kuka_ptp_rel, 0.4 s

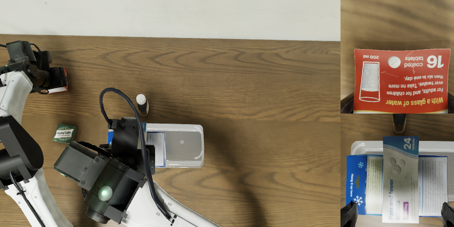R joints 64 113 112 -74 26 59, 259 102 209, 49 1 -87, 1 -100 0, 78. L joints 19 141 116 -39 3 5, 544 441 25, 42 10 -90, 25 -97 1, 64. Camera 160 4 765, 34 1 -94, 3 -100 0

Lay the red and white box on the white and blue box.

R: GRIP(78.4)
L: PTP_REL {A1 0.01, A2 -0.13, A3 0.52, A4 -0.91, A5 0.00, A6 0.00}
L: GRIP(58.0)
